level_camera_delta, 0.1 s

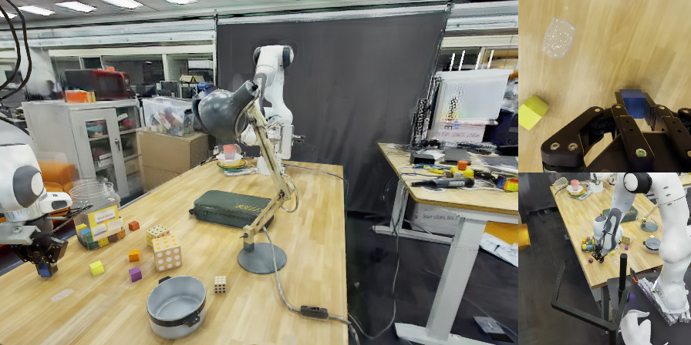R -569 473 575, 0 100 1, -100 0 1, 26. Camera 498, 0 31 95, 100 -1 0

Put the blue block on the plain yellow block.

R523444499498501500474
